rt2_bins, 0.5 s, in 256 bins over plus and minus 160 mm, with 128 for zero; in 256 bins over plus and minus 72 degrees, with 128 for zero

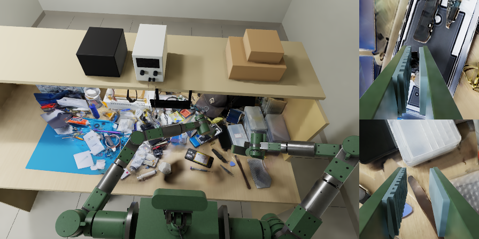R 437 -352 100, 46 -7 -88, -18 -98 -1, 21. L 591 -153 46, 29 -23 -93, -62 -79 0, 8. Camera -108 11 1195, 56 0 -83, 4 -100 3

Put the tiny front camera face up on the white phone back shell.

0 128 128 128 128 128 128 196 128 127 116 128 128 128 242
